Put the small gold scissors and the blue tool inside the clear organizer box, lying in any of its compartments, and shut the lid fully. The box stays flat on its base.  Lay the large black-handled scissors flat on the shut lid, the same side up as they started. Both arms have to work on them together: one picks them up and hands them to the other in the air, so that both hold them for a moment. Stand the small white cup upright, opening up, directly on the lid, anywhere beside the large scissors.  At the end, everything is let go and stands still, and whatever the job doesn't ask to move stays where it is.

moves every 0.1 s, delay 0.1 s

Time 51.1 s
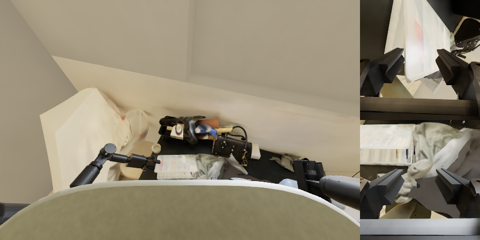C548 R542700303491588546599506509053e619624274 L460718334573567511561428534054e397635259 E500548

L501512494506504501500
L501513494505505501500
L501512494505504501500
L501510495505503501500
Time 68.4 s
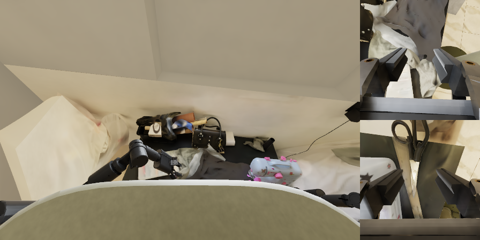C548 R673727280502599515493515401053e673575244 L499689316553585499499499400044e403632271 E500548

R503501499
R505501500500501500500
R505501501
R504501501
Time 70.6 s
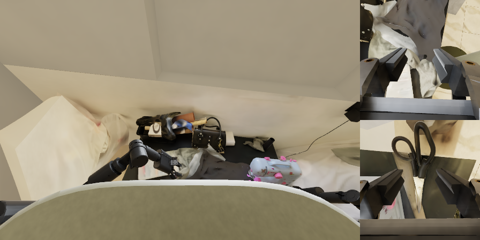C548 R681737284503599514487515402053e669586243 L499689316553585499499499400044e403632271 E500548

R493517501e490518502
R498503500
hold
hold
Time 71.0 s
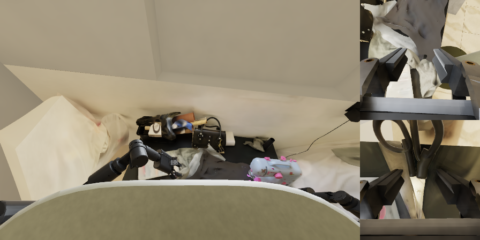C548 R678744285501599514485514402053e664595245 L499689316553585499499499400044e403632271 E500548

hold
hold
R500500501500500500460
R500500500500500499460
R502498500500499499460
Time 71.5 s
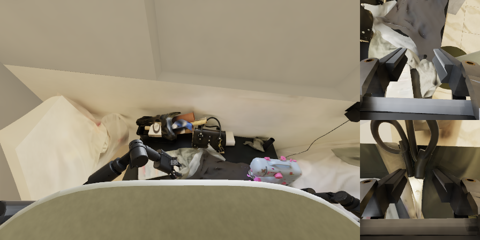C548 R678744283501599513483513402037e665595244 L499689316553585499499499400044e403632271 E500548

R500500500500500500500 B500500500
R500500500500500500500
hold
R501500501500500500514
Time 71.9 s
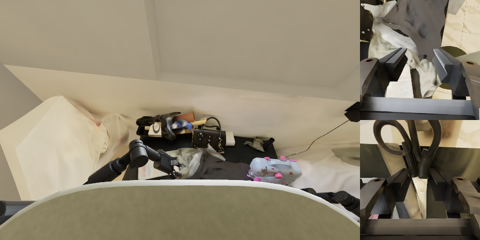C548 R678743284502599513484514402032e665594244 L499689316553585499499499400044e403632271 E500548

hold
R500500500500500500496
R500500500500500500492
R500500500500500500492
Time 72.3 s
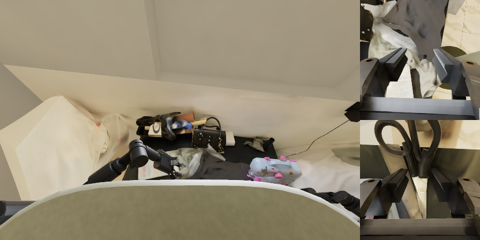C548 R678743284502599514484514402035e665594245 L499689316553585499499499400044e403632271 E500548

hold
hold
R500499500500500500508
R500499500500500500508
R500500500500500500506
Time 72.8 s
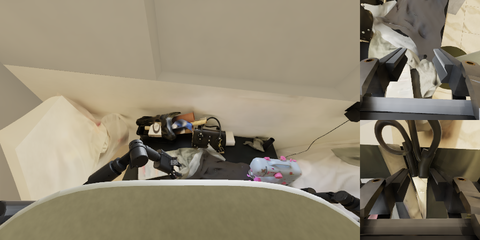C548 R678743284502599514484514402035e665594245 L499689316553585499499499400044e403632271 E500548

hold
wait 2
R501501500495500500500
R502502499490500501500
R500501503494499501500
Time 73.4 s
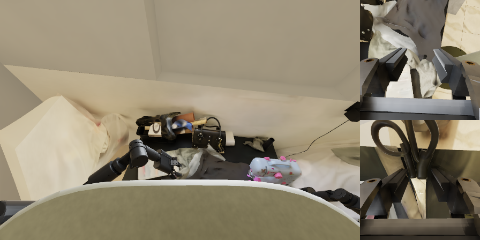C548 R679744283501600508483508402038e664595247 L499689316553585499499499400044e403632271 E500548

R499500502
R500500500500500500462
R500500500500500500462
R500499500500500500470
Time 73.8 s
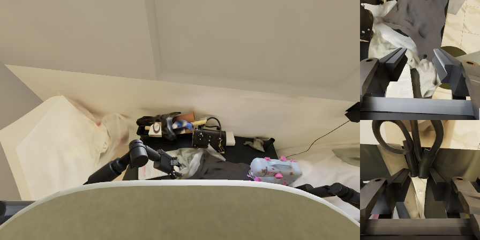C548 R679744284501600505484505401031e663596250 L499689316553585499499499400044e403632271 E500548

R500499500500500500471
R500500500500500500470
R499487498
R499474495
R488465492499498502490
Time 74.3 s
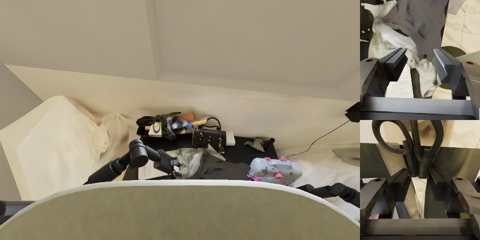C548 R678742283500600505483505401031e664594250 L499689316553585499499499400044e403632271 E500548

R474460488497497504490
R465463488496497506490
R461466488496497507490
R458467487496497508490
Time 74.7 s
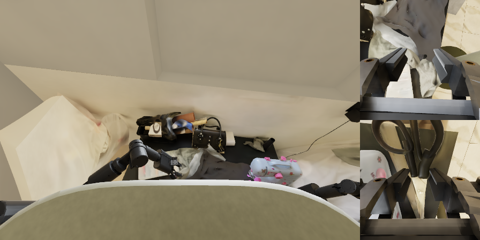C548 R665725279493600500487499401031e672576248 L499689316553585499499499400044e403632271 E500548

R458468487496497508490
R458468487496497507490
R457467487496496507490
R457468486496496508490
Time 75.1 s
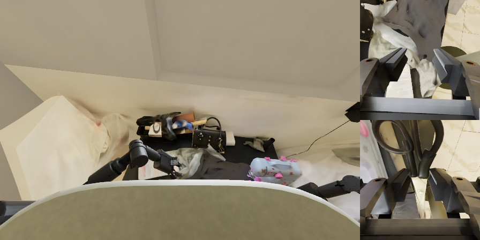C548 R646711273481598493492492401031e674566245 L499689316553585499499499400044e403632271 E500548

R457468486496497508490
R458467487496498507490
R457468487496497508490
R458469487496497508490
